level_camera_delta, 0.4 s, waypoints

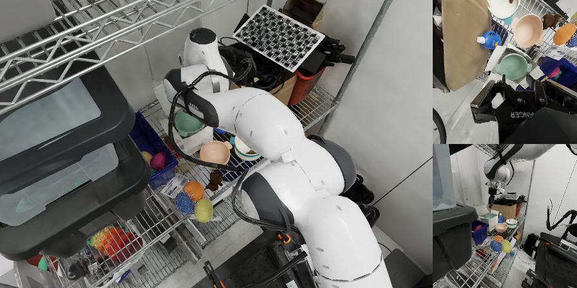R -77 864 706, -13 98 14, -39 8 -92, 60. Camera 1098, 1 85 53, 100 -1 0

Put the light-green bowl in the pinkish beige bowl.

R483505502497501502500
